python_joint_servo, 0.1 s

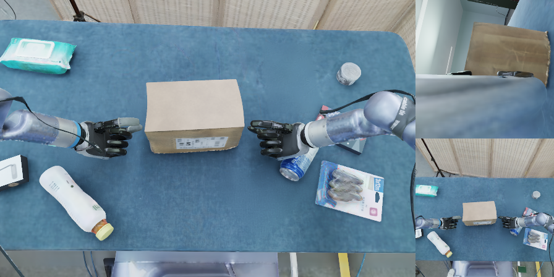R joints 56 -80 28 -51 -34 -44 86, 451 -121 114, 44 89 7, 18 -1 -98, 40, tips -9 99 110, -24 135 132, -26 82 77, -42 82 68, -57 81 56. L joints -79 -79 37 -62 120 43 -212, 443 156 115, 50 -86 5, 18 4 -98, 40, tips 7 94 116, 25 129 139, 34 77 102, 40 80 69, 56 80 59. Camera 148 7 758, 38 -3 -92, 2 -100 4
right.servo_j([0.973, -1.404, 0.485, -0.895, -0.599, -0.772, 1.493])
right.gripper.move(0.040)
right.move_thumb(-0.009, 0.099, 0.110)
right.move_index(-0.024, 0.135, 0.132)
right.move_middle(-0.026, 0.082, 0.077)
right.move_ring(-0.042, 0.082, 0.068)
right.move_little(-0.057, 0.081, 0.056)
left.servo_j([-1.386, -1.385, 0.649, -1.077, 2.091, 0.743, -3.700])
left.gripper.move(0.040)
left.move_thumb(0.007, 0.094, 0.116)
left.move_index(0.025, 0.129, 0.139)
left.move_middle(0.034, 0.077, 0.102)
left.move_ring(0.040, 0.080, 0.069)
left.move_little(0.056, 0.080, 0.059)

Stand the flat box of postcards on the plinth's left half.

right.move_thumb(-0.009, 0.098, 0.110)
left.servo_j([-1.388, -1.377, 0.647, -1.087, 2.086, 0.734, -3.693])
left.gripper.move(0.039)
left.move_thumb(0.007, 0.094, 0.117)
left.move_index(0.025, 0.130, 0.139)
